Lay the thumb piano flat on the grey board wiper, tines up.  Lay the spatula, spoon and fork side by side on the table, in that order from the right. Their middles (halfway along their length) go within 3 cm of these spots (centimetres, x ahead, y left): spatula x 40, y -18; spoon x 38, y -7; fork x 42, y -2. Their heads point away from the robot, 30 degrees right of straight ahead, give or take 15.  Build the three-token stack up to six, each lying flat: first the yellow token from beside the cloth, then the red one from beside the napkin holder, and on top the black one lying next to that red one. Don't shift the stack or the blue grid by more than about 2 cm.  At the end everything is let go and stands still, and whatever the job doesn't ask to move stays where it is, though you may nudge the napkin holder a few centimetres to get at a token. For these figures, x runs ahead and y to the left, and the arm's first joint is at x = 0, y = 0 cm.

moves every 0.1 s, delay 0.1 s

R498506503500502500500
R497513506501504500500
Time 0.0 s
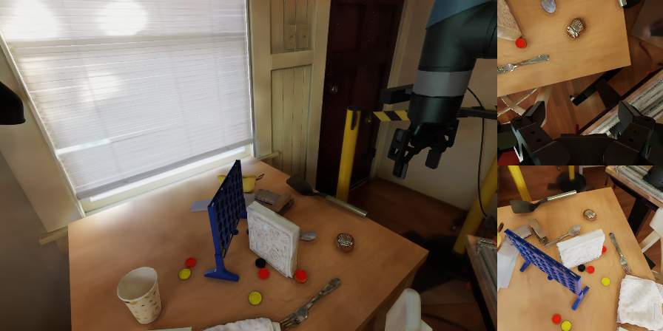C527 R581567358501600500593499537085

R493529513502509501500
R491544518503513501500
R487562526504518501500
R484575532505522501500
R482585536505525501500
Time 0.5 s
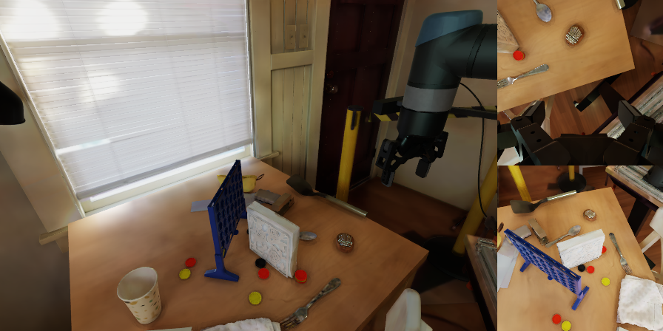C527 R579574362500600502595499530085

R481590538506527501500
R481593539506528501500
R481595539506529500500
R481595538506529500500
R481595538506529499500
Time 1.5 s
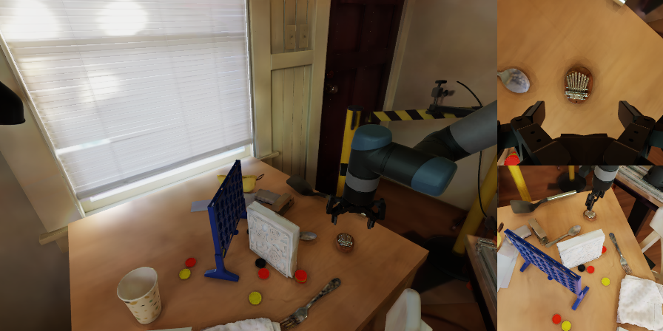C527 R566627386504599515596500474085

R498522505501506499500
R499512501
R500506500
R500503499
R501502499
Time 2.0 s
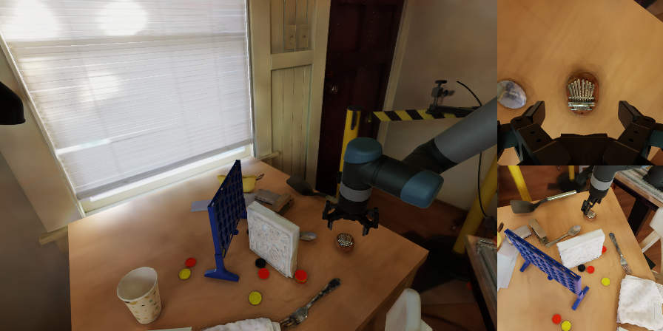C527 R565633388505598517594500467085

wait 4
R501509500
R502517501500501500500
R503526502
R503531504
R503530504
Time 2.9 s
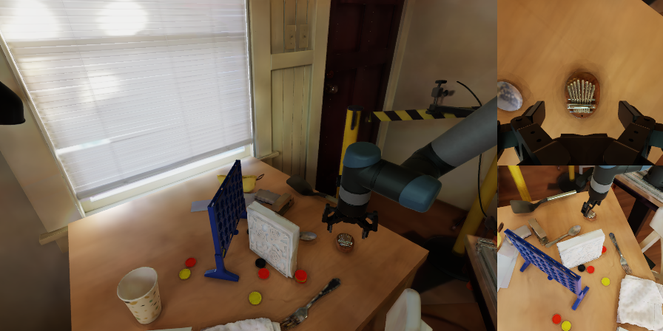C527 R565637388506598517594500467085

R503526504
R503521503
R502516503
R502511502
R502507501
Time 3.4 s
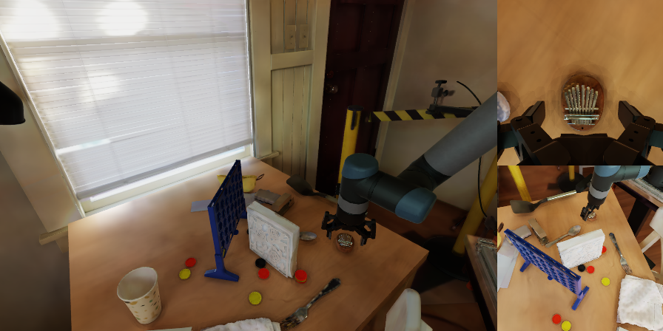C527 R566644389506598517594500466085

R502504501
R501502500
hold
hold
hold
R501500500499501500460
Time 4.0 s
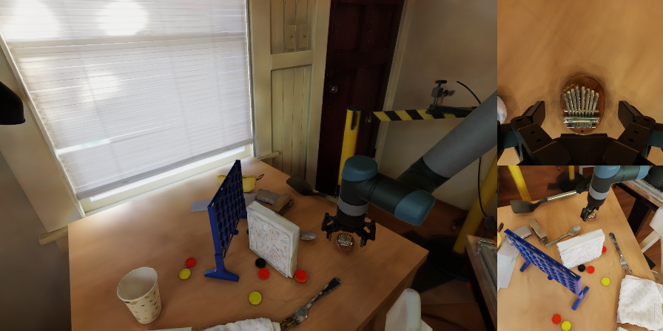C527 R566645390506598517594500466085

R501500500499501500460
R501500500499501500460
hold
R499499501500501500460
R499499501501500500460
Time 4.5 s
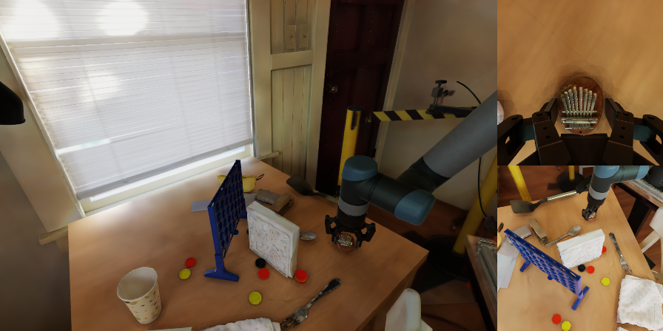C527 R566646389506599516594500465053

R499499501501500500460
R499499501501500500460
R499491501500499500460
R499483501
R492474509500494500490
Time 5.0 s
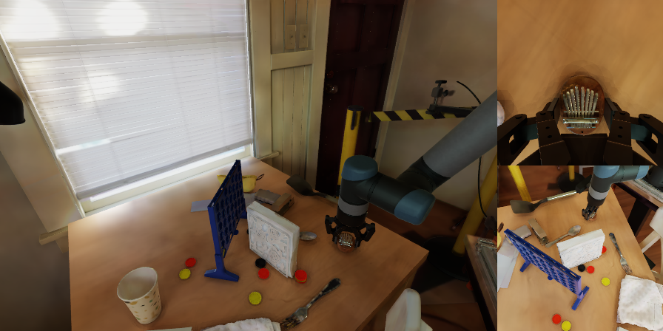C527 R566645390506599516594500465050

R486467516500489500490
R475466531501480500490
R465468544501472500490
R457471554501465501490
R451473561500461501490
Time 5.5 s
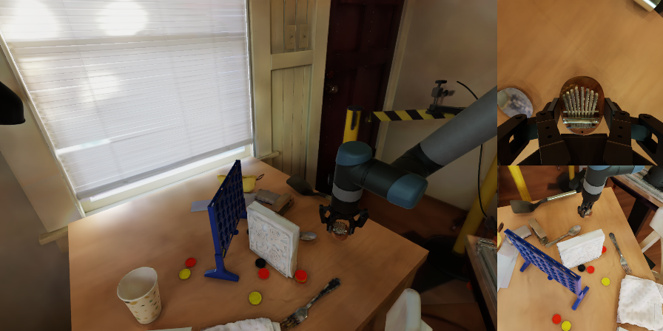C527 R561637396504598517598500479050

R448475565500458501490
R447477566500457500490
R446478567500456500490
R446479567500456500490
R445481567500456500490
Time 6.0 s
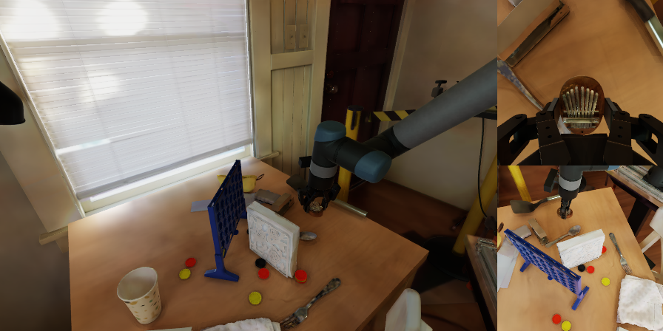C527 R545629415496598517597500522050

R445483568500456500490
R445489568500456500490
R445495568500456500490
R449502562500459500490
R454508557500463500490
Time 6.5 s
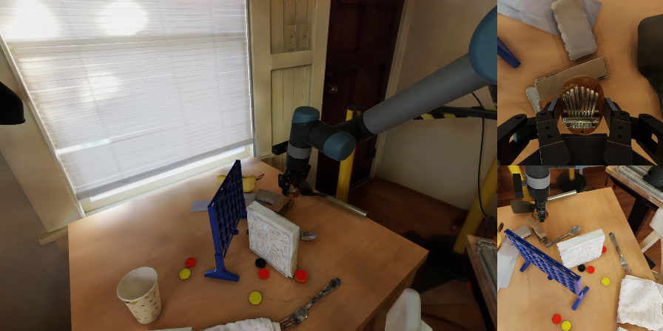C527 R530624433489598514580500560050

R463511545500470500490
R472512535499477500490
R482510522499485500490
R490507513499491500490
R495505507500495500490
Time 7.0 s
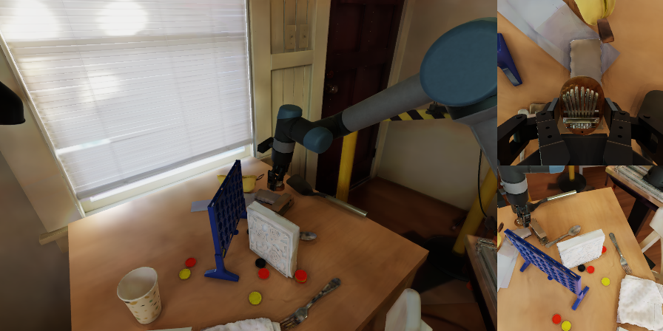C527 R517626448485598510555500583050

R498503504
R499502502
R500502501
hold
hold
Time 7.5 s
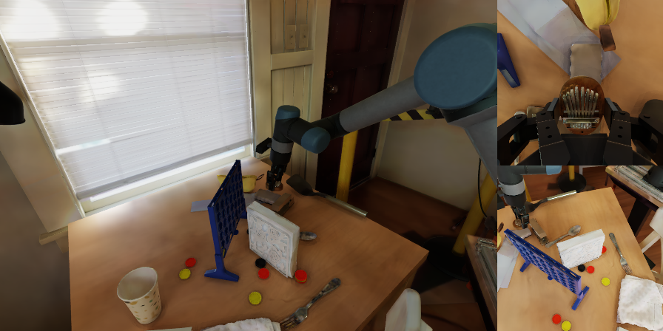C527 R516627449485598509552500585050

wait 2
R496504505
R492509510500501500490
R488518515
R485525518500502500490
R487528515
R490528511
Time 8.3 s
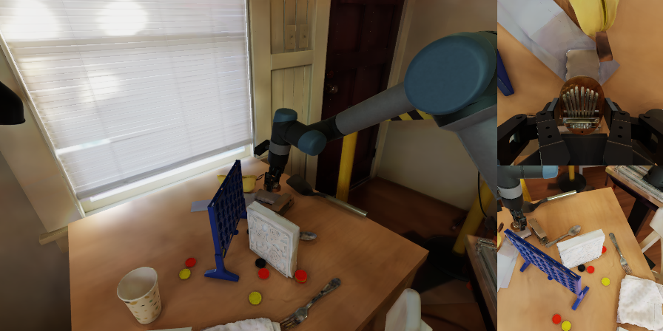C527 R514631452485598509553500585050

R493524506
R495520503
R497515501
R497511500
R498507499
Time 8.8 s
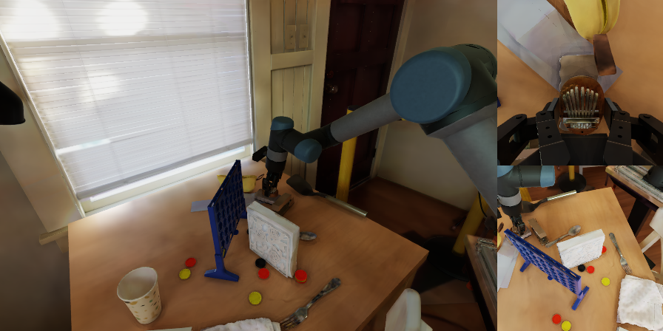C527 R512638455485598509554500584050

R498504499
R498502499500500499526
R499501499500499499526
R499501499500499499526
R499500499500499500526
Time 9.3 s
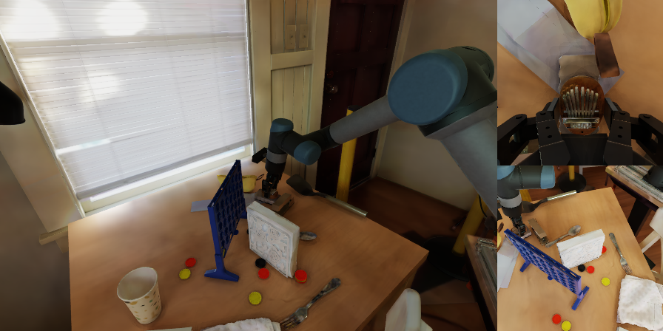C527 R512640455485598509554500584052

R499500499500500500521
R499500499500500500506
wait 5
R501491500
R501482501
R507471501499501500470
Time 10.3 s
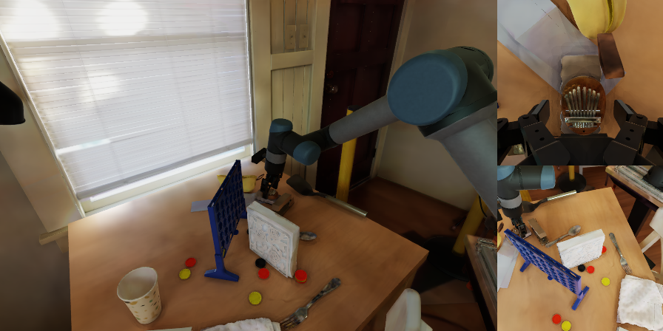C527 R512640454486599509554500584075

R514460503499503499470
R536463502498506498470
R556468502497509496490
R579480495496510495484
R597490488496511494500
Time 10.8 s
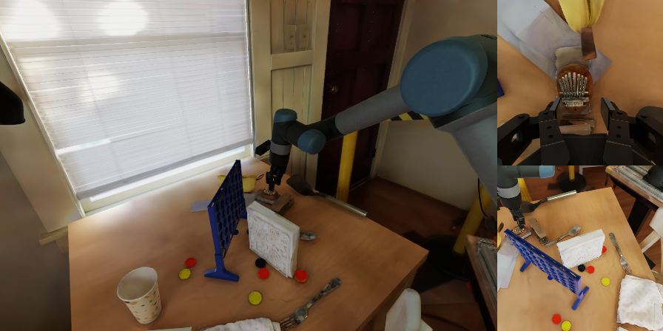C527 R519631455488599508557501582045

R608498482495511493500
R615503479495511493500
R610505478495510493500
R603505479495509494500
R583504482496507495500
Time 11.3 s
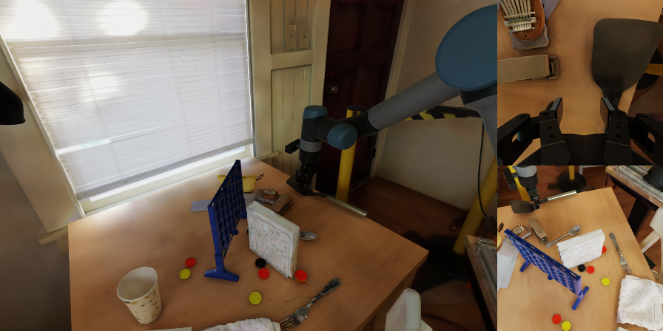C527 R547631451495600504565500576045

R565503486497506496500
R543501490498504497500
R526500494499502499500
R515499497
R508498499
